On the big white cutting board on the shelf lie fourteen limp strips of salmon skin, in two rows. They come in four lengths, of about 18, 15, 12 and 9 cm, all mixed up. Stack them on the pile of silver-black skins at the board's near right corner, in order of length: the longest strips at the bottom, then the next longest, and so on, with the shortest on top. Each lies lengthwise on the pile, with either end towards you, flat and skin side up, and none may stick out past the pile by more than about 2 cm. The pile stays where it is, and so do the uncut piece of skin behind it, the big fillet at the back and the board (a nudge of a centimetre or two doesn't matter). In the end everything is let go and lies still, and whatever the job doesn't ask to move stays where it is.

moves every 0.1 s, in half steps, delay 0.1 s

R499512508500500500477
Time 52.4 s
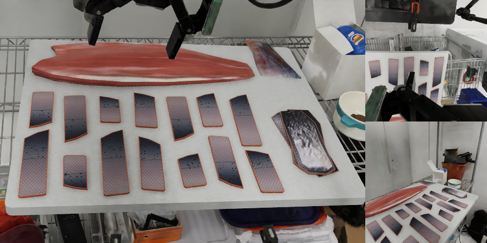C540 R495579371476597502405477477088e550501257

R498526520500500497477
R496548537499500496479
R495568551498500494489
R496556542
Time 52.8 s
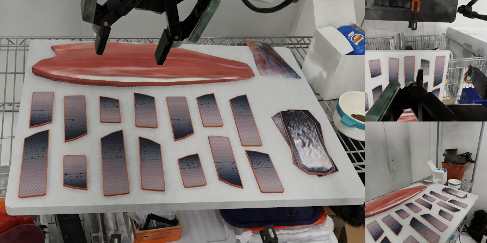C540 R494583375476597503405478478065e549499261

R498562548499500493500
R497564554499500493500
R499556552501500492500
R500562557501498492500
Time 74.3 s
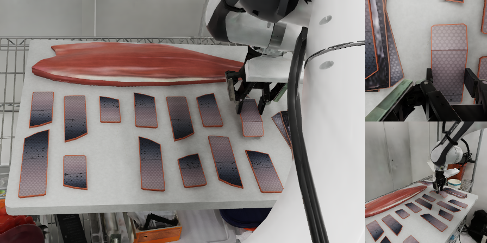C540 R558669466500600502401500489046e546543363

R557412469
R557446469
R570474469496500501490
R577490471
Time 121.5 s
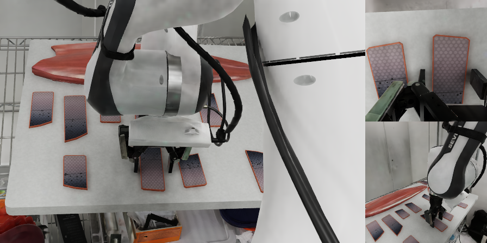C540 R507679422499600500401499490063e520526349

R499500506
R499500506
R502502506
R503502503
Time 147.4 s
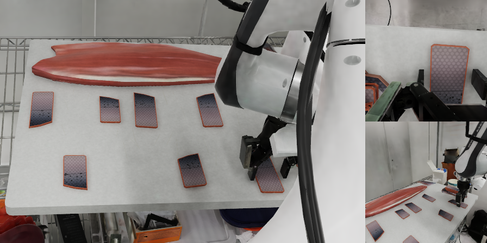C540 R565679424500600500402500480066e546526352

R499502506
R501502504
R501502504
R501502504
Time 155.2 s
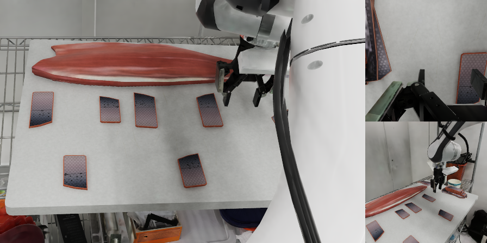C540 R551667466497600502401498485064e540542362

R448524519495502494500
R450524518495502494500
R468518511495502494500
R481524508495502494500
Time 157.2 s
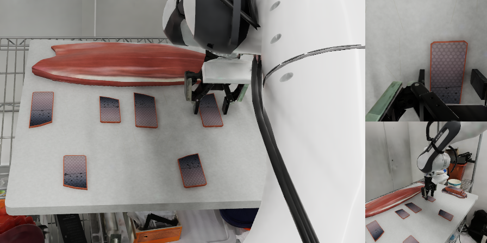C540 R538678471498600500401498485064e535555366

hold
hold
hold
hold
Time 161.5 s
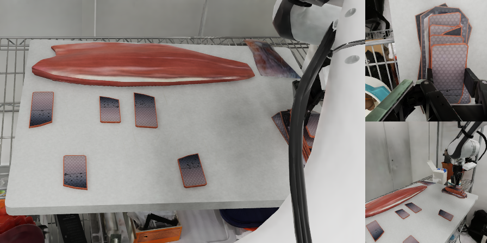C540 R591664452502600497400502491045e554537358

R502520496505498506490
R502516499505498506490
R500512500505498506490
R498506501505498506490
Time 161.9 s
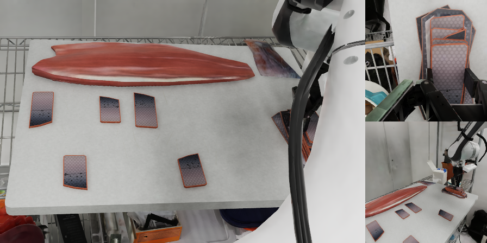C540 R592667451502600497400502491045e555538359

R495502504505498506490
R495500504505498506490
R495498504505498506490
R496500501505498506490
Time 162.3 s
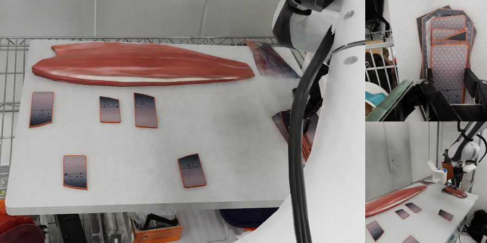C540 R592667451502600498400502491045e555538359

hold
R497500497
R496500495
R496498495
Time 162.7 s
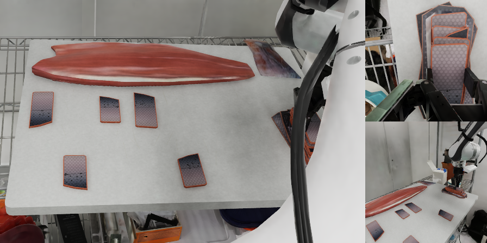C540 R592668452500600500401500490045e556538359

R496498495
R497496497
R497496497
R499494498
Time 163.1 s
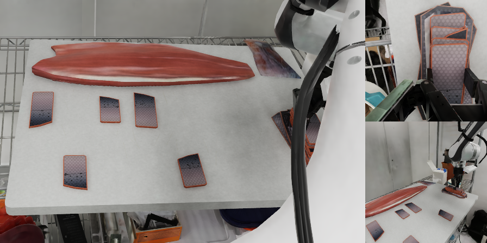C540 R591668452499600500401499490045e556538359

R500494497
R499494498500500500520
R500494497500500500520
R499486498499500498520
R499478498499500498514
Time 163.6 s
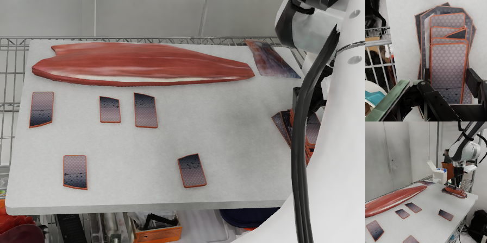C540 R591667452499600500401499490060e556537358

R484466500499500498506
R469456500
R440466502
R419478502
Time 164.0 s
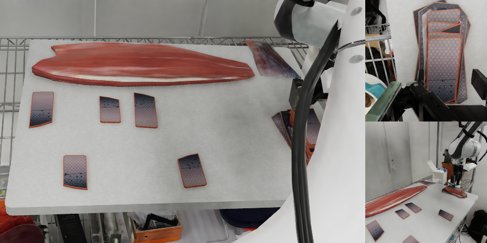C540 R589663453499600502401500489066e555535357

R420490500
R416502499494502499500
R418506500496504498500
R432506502496504498500
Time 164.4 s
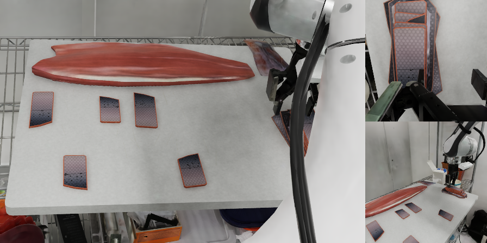C540 R576661454499600501401499488066e549533357

R429508504497504497500
R424510508
R432510509
R428512513
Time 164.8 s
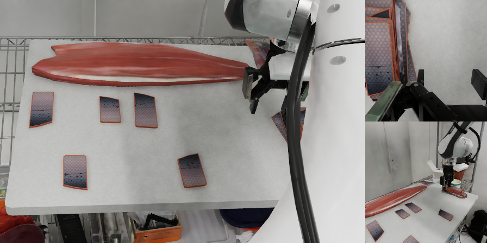C540 R564662455498600500401498488066e545532357

R425514515
R436514513499502496500
R430518516498502494500
R427522518498502494500
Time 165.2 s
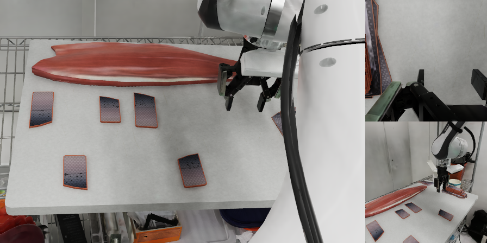C540 R551662456497600500401497488066e540532357

R438524519499504493500
R434526523499504493500
R429528527499502493500
R439528529499502493500
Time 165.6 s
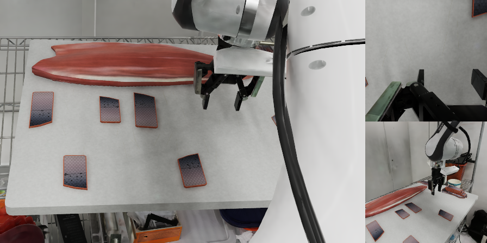C540 R539663456497600500401497489066e535533357

R434528533499502493500
R430530534499502493500
R438528535499502493500
R433530534499502493500
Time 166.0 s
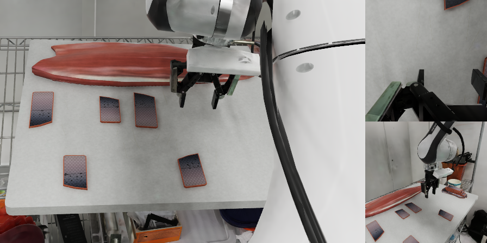C540 R527665458497600500401497489066e531535358

R428530533498502491500
R437530531498502491500
R432532530498502491500
R436532529496502493500
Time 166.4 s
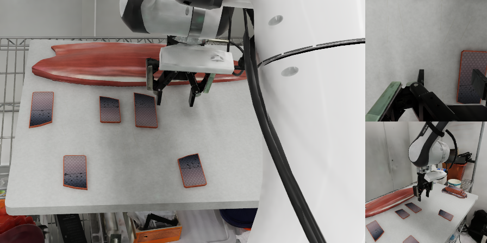C540 R515666460497600501401497488066e526538359

R440532528496502493500
R459528526496502493500
R476538525496502493500
R489544522496502493500
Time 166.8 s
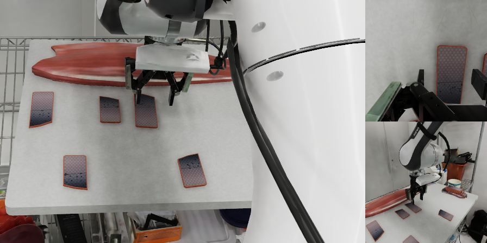C540 R505668462497600501401497488066e522542360

R495548519498502491500
R497548518498502491500
R495544517498502491500
R494538518499502493500
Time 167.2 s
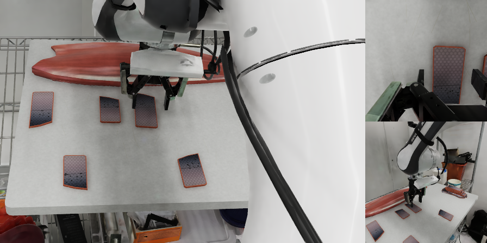C540 R503672462497600500401497489066e521545361

R495536519499502493500
R495536519499502493500
R495534519499502493500
R497530518499502493500
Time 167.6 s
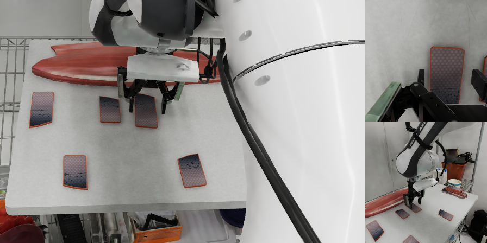C540 R502675462497600500401497489066e520548362

R501526517499502493500
R503522516499502493500
R504520515499502493500
R504518515499502493500
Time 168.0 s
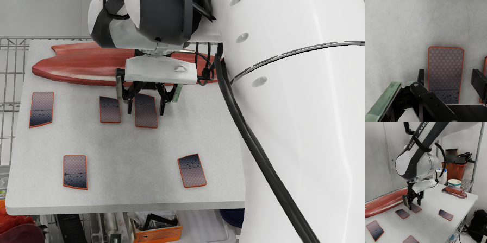C540 R501676463497600500401497489066e520550362

R504518515499502493500
R503516513501500494500
R500508513
R499500511
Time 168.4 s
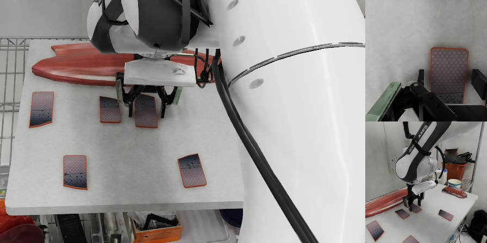C540 R502679463499600499401499489066e520552363

R498492510
R498492504
R500494500
R502496499
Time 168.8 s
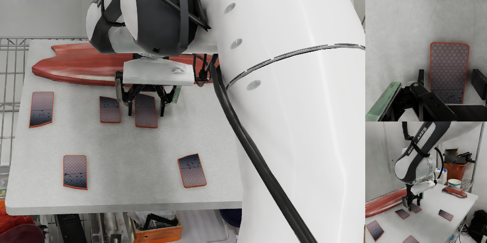C540 R502679465500600500401500489066e520553363

R500496497
R500496497
R500496497
R502496496
R503496497
R503496497
R503496497
R502496496
R500496497
R500498497
R500498497
R500498497497500500460
R499498498497498500460
R499498498500498500460
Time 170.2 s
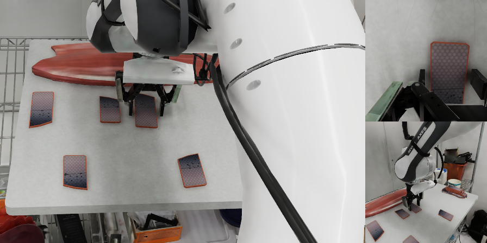C540 R502679464500600499401500489054e520553363

R498498501500498500460
R498500501500498500460
R500500503500498500460
R500484503500500500460
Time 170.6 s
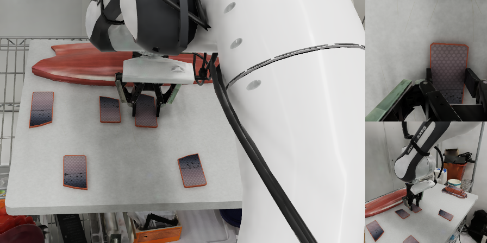C540 R501678464500600499401500489047e520553363

R500468503
R510442500
R520422496
R548428489
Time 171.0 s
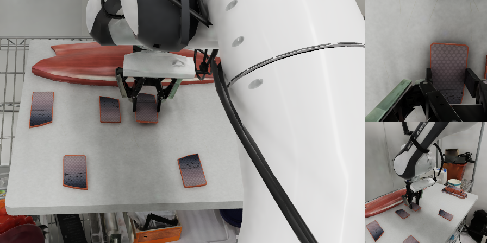C540 R502674465500600500401500489047e520551363

R572442480
R577464474
R587480470
R588486469
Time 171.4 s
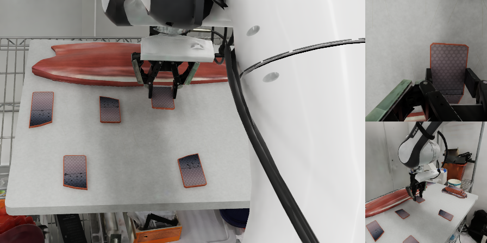C540 R511665465501600500401501489047e523543361

R578490475
R578488478
R580486481
R573488485
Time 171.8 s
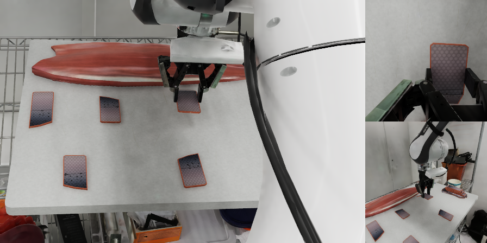C540 R526663462502600497401501489047e529539360

R577486484
R580486484
R573488485505500503490
R577486486505500503490
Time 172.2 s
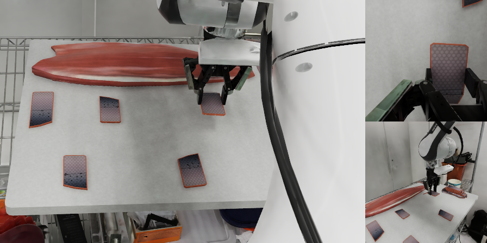C540 R537662460502600497401501489047e533536359

R580486487505500503490
R572486487505500503490
R577486486505500503490
R580486487505500503490
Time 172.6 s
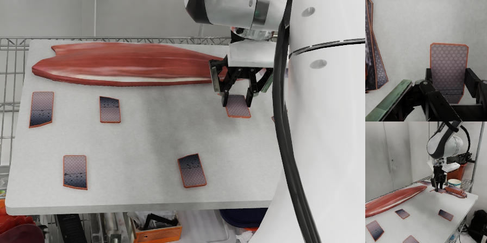C540 R550660457502600497401501489047e538533357

R572488490505500503490
R575488491505500503490
R578488491505500503490
R571490492505500503490
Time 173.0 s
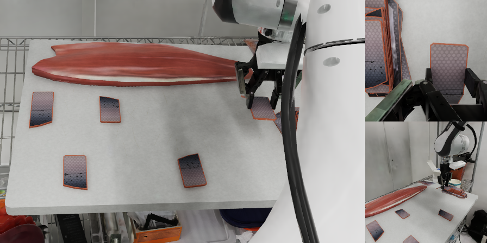C540 R562658455502600497401502489047e543532356

R575492491505502503490
R579492490505502503490
R572494490505500503490
R575498491505500506490
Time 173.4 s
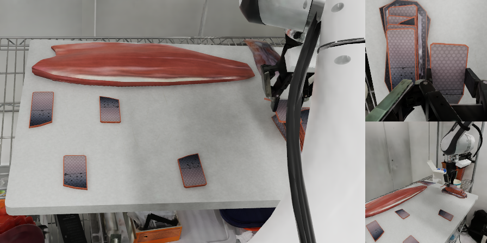C540 R575657453502600497401502490047e548531356

R571502492505500506490
R565504494505502506490
R544506500505502506490
R523518507505502506490
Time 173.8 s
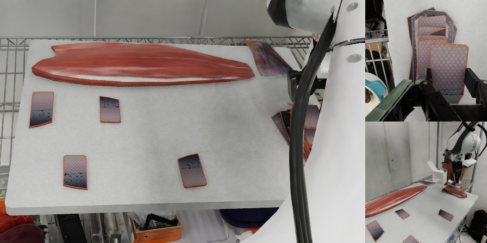C540 R587657450502600497401502490047e552531355

R507530512507500505490
R500538513507500505490
R500544516507500505490
R501542517507502505490
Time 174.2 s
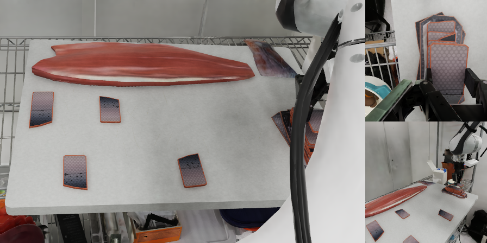C540 R590659449502600497401502489047e554532355

R502538519507502505490
R505534522507502505490
R505532525508502504490
R506532526509502505490
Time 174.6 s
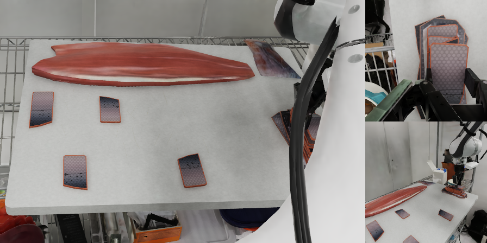C540 R591663448502600496401502489047e554533356

R504528527509502505490
R502522527509502505490
R500518528508502504490
R498514530508502504490
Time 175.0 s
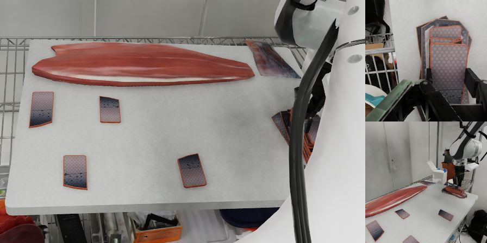C540 R592665448502600496401502489047e554535357

R497514528508502504490
R497514528508502504490
R499514524507500505490
R503510516
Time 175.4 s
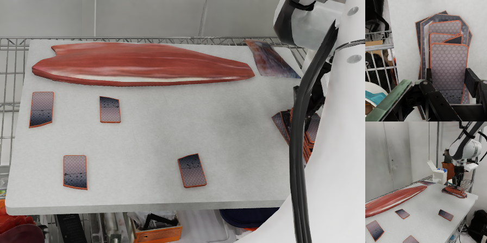C540 R591665450501600498401501490047e555535357

R504506507
R503500503
hold
R496496498
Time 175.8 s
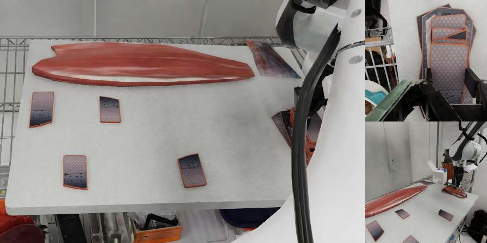C540 R592667451500600500401500490047e556537358

R496496498
R497498497
R499498496
R499498496
R499498496
R499498496
R499498496
R499498496500500500516
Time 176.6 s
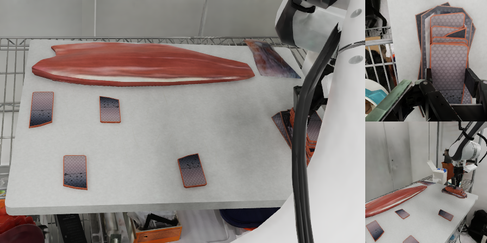C540 R591667452500600500401500490047e556537358

R499498496500500500516
R499486496500500500516
R499478496500500500511
R483462495
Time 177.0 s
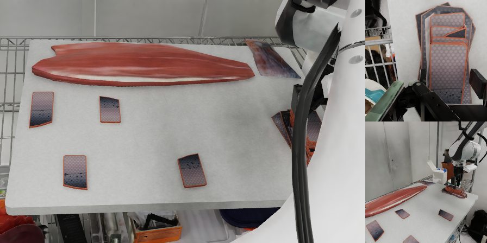C540 R591666452500600500401500490062e556537358

R467450494
R437458492
R413470488
R412484484
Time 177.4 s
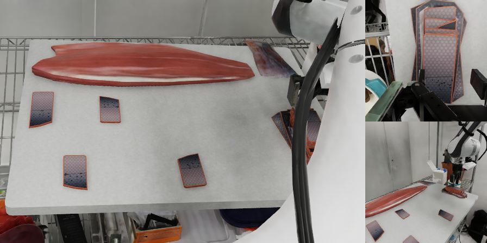C540 R587661454500600502401500488063e554534357

R408494482494504499500
R409500484
R421500485
R417500487
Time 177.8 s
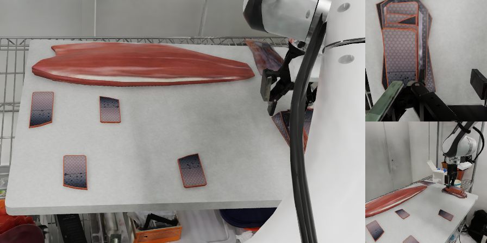C540 R571661454499600500401499488063e547532356

R417500490500502497500
R423498491
R421500492
R418500492
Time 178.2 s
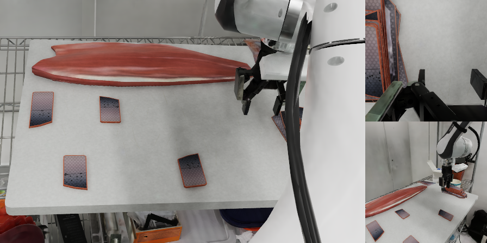C540 R559662454498600500401498487063e543531356

R425500494
R422502494
R418502495
R427502495
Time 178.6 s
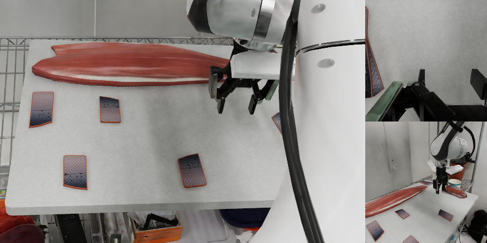C540 R546663454498600500401498487063e538531356

R424504495501502494500
R422504496
R429506498
R425508499
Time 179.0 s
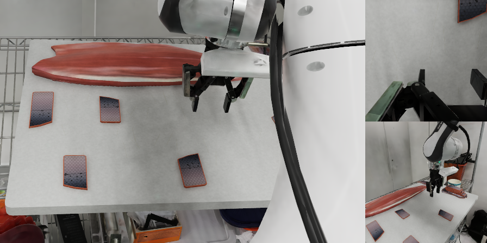C540 R533663453498600499401498487063e533531355

R424512502501500494500
R431512504
R427514508
R424516511501502494500
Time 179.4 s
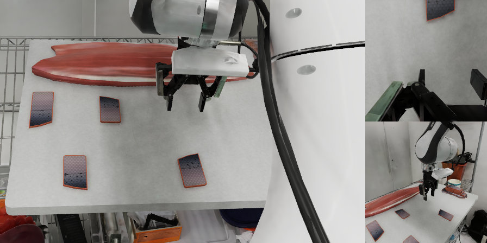C540 R520663452497600499401497486063e528531355

R429518514501502494500
R424518518501502494500
R421520518501502494500
R429518517499502493500
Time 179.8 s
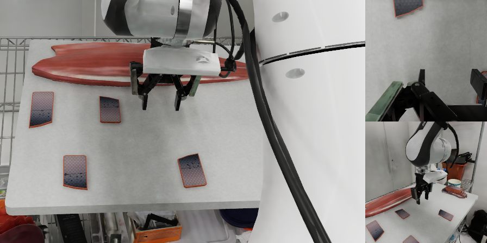C540 R507664452497600500401497486063e523533355

R425518515499502493500
R422518515499502493500
R427518515499502493500
R425518515499502493500
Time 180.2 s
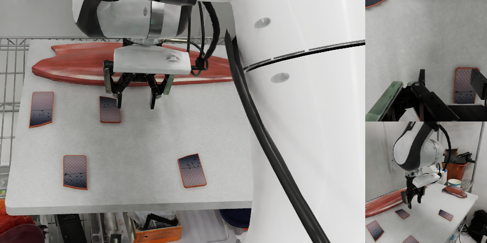C540 R494665453497600500401497485063e518536355

R420520516498502494500
R427518515498502494500
R423520516499502493500
R420520516499502493500
